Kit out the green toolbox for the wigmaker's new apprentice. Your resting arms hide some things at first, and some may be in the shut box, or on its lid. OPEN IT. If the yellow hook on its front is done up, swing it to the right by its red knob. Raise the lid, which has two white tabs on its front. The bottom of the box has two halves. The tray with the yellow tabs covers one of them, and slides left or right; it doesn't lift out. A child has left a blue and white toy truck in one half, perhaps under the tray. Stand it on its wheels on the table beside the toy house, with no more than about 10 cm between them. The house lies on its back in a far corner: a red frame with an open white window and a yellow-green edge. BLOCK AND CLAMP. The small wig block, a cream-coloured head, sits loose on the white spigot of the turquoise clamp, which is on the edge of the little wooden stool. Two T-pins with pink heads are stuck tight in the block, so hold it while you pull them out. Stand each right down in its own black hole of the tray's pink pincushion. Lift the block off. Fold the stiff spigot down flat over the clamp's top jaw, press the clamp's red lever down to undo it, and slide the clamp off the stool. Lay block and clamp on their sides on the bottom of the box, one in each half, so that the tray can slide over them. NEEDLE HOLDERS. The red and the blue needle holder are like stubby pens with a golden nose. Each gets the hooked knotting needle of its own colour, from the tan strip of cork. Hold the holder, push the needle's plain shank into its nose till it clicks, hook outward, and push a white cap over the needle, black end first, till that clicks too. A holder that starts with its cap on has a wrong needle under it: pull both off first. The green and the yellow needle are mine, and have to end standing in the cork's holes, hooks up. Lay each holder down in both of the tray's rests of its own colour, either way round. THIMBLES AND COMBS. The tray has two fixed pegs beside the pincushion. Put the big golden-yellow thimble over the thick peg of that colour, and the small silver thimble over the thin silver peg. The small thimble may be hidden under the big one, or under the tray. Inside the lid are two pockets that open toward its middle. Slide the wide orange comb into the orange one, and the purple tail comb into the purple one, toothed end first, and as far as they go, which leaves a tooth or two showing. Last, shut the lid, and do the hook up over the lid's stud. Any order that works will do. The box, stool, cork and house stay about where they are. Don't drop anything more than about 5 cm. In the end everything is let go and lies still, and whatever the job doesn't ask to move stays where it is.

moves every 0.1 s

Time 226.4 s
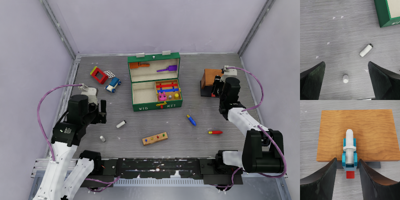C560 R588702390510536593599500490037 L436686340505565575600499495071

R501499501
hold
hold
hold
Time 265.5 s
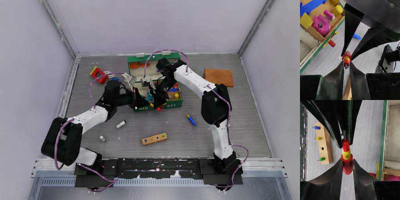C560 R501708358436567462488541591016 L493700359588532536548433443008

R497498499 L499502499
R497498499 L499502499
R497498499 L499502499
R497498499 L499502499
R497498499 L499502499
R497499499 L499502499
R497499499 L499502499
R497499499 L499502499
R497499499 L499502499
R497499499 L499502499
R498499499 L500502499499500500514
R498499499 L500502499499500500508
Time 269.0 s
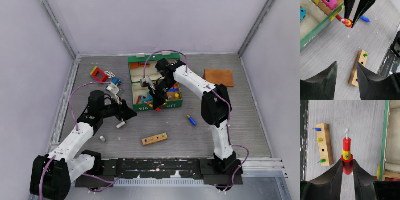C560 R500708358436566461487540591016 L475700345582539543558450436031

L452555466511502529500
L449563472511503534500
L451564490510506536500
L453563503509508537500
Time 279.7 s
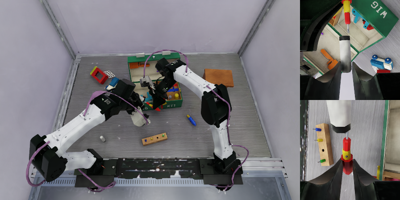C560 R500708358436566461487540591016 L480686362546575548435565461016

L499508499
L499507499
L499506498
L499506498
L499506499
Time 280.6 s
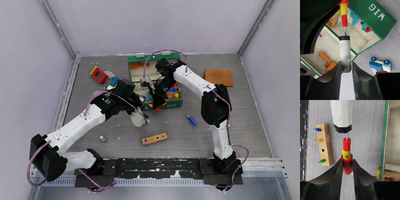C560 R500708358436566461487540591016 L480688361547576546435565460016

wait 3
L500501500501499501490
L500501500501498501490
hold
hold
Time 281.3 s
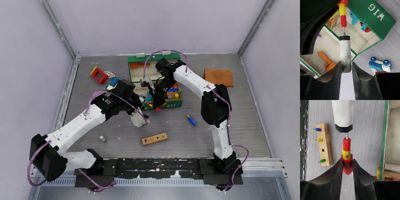C560 R500708358436566461487540591016 L480688361546576546435564460016

L501502501
L503504500
L506505498
L506506498
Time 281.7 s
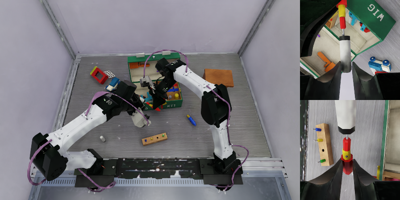C560 R500708358436566461487540591016 L481689361545576547435564460016

L505503499
L502501500
hold
hold
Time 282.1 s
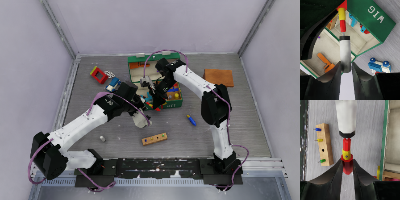C560 R500708358436566461487540591016 L481690361545576547435564459016

L502501499
L503502499
L504503498
L505504499
L506505498
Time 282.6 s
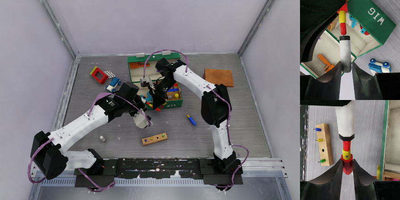C560 R500708358436566461487540591016 L482691361545576547435564459016

L507506498
L508506498
L508506499
L507506499
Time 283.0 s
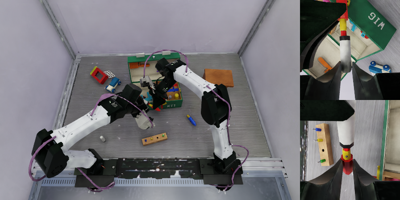C560 R500708358436566461487540591016 L485692360545576547435564460016

L506505499
L505504499
L504504499
L505505499
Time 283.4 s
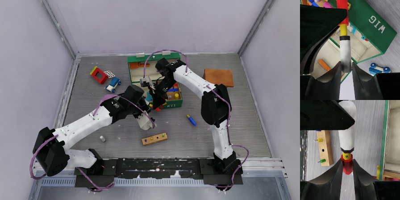C560 R500708358436566461487540591016 L486694360545576547435564460016

L506506498
L505505499
L503503499
L501502500
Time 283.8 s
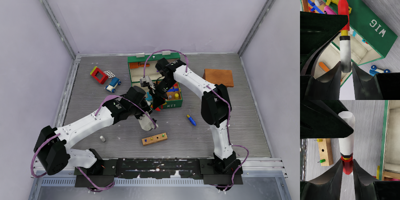C560 R500708358436566461487540591016 L488695360546575547435565460016

hold
hold
R498497499499500502490 L503503497
R495494499499500504490 L506505496499501500490
R492492498499499506490 L508507494498502499490
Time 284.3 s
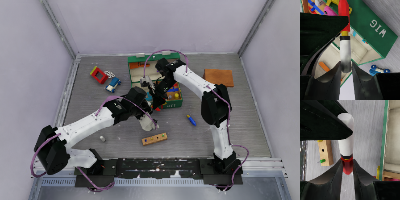C560 R500708358436566461487540591016 L488695359545575548435565460016

R490489497499499508490 L509509493497502499490
R490489498499499508490 L512511491496503498490
R491490498499499507490 L513511489496504498490
R492491498499499506490 L511510490496504498490
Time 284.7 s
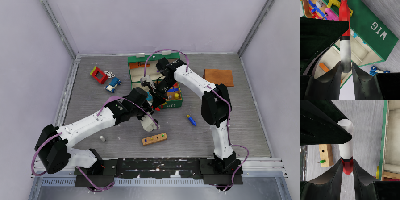C560 R500707358435565461487540590016 L490696359546575549436565460016

R491491497499499506490 L510510490495504499490
R491491497500499506490 L509510490495504499490
R490491497500499507490 L509510490495504499490
R495497499500499503490 L506508492496503500490
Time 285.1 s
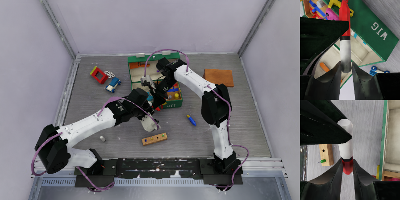C560 R500707358435565461487541590016 L490696359545574549436566460016

R501503499501500498490 L503506495498502501490
R501503499 L500504498499501501490
R501502499 L498502500500500502490
R501502499 L498502500
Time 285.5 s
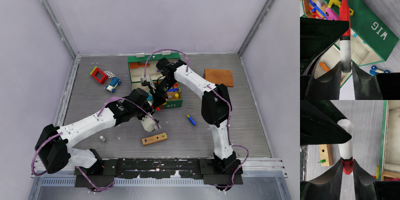C560 R500707358434565461487540591016 L490696359545574550436566460016

R501502499 L498502499
R502502498 L499502499
R502502498 L499502499
R502502498 L499502499
R502502498 L499502499
R502502498 L499502499
R502502498 L499502499
R502502499 L499501499
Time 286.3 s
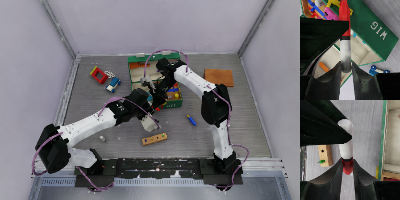C560 R500708358435565462487540591016 L490696359544575550436565459016

R502501499
R502500499
R502500499
R502500500
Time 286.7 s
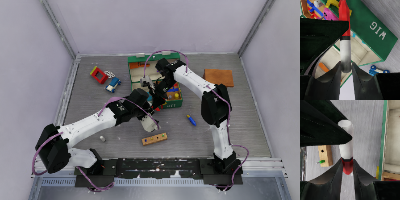C560 R500708358435566462487540591016 L490696359544575549435565459016

R502500500
R502500500
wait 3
L500499500500500499514
L500499500500500499508
L500499500500500499507
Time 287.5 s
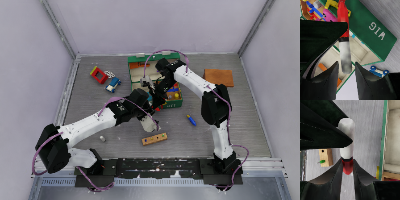C560 R500708358435566462487540591016 L490697359544576548435564459025

hold
R501503501 L500498501
R501504501 L500498501
R501504501 L500498501
R501503501 L500498501
R501503501 L500498501
R501503501 L498493498
R501503501 L495487495
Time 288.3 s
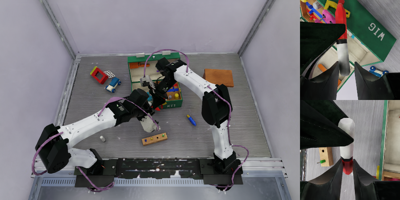C560 R500707358435566462487539591016 L490697359544575548435564460024

R501503501 L490479490
R501503501 L485474485
R501503501 L482480489498495499500
R500503501 L481486494496491497500
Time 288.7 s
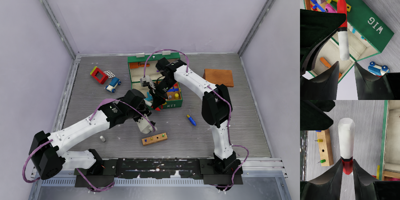C560 R500707358435566462487539591016 L486691355546574549436566460024

R500502501 L481492500495486495500
R500502501 L479494503494483493500
R500502501 L471493505493476489500
R500502501 L464493506492471486500
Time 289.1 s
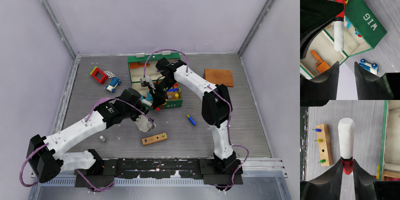C560 R500707358435566462487539591016 L481690355544574552447568448024

R500502501 L455495502489463482500
R500502501 L448500499486458479500
R516495483502500498490 L445503495485454476500
R532488465504500497490 L445505492484452474500
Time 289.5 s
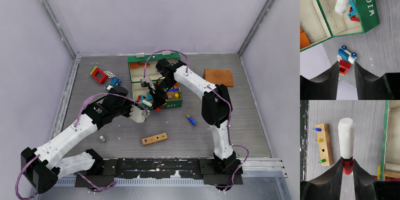C560 R502709355437567461488542590016 L466688356537570561486569429024

R551483469514499488490 L450505488485451471500
R557468488528498484490 L452504486485451470500
R551465525539497479490 L457505483486451469500
R551476544540497472490 L459504481487451468500
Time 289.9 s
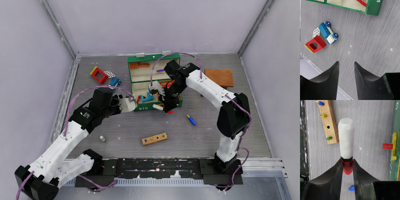C560 R516701352448582476493523597016 L452688352528567568538558428024

R547487562537498466490 L464505480488452467500
R543490576536499464490 L465504479488451467500
R533498583532499466490 L469503479490452466500
R527506584529500467490 L472503479491452465500
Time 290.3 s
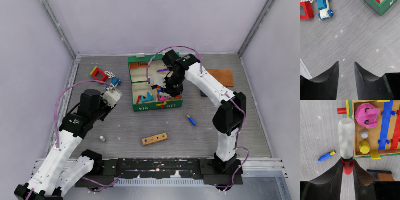C560 R525698373475597506495493600016 L442687346517566574581534452024

R514519580523500473490 L476501480493455467500
R503527577519500478490 L479500481494458468500
R494530566514500485490 L485501486495468475500
R488530557511499490490 L490502490495476482500
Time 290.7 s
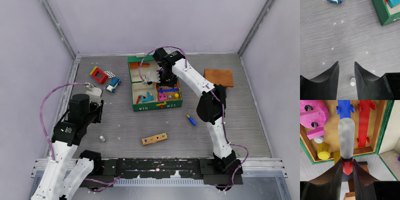C560 R525709393495598518492482598016 L437685341507564577599508485024

R490519541509499494490 L496504494496485489500
R493508529508499497490 L498503496497491493500
R498497518507499498490 L498501498498494496500
R499491513506499499490 L497501499499496498500
